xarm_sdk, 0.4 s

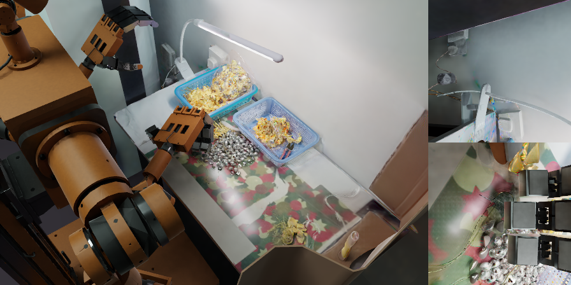R 366 48 21, 3 -10 -99, -93 36 -6, 16, tips -132 -59 126, -126 -87 118, -91 -104 117, -71 -129 105. L 406 434 164, 57 2 -82, 54 75 39, 121, tips -132 38 143, -217 178 106, -192 209 104, -161 233 94. Camera -44 -709 1049, 37 53 -76, 82 -58 0
right.set_servo_cartesian([365.8, 47.8, 20.5, -176.5, -4.7, -111.5])
right.set_gripper_position(122)
right.move_thumb(-132.1, -59.0, 125.7)
right.move_index(-126.5, -86.8, 118.4)
right.move_middle(-91.2, -103.7, 117.5)
right.move_ring(-70.8, -129.4, 105.4)
left.set_servo_cartesian([406.3, 433.9, 164.3, 154.3, 24.6, 132.9])
left.set_gripper_position(850)
left.move_thumb(-131.5, 38.1, 142.9)
left.move_index(-217.2, 178.4, 105.8)
left.move_middle(-192.2, 209.3, 103.9)
left.move_ring(-161.2, 232.6, 93.5)

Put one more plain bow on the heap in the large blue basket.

right.set_servo_cartesian([364.7, 48.3, 43.4, -177.0, -4.4, -111.7])
right.set_gripper_position(119)
right.move_thumb(-132.1, -58.9, 125.7)
right.move_index(-126.8, -87.1, 118.7)
right.move_middle(-91.6, -104.1, 117.7)
right.move_ring(-71.1, -129.7, 105.6)
left.set_servo_cartesian([406.7, 435.9, 163.0, 154.2, 24.7, 132.9])
left.move_thumb(-131.4, 37.5, 143.2)
left.move_index(-216.6, 178.0, 106.4)
left.move_middle(-191.5, 208.8, 104.7)
left.move_ring(-160.4, 231.9, 94.4)
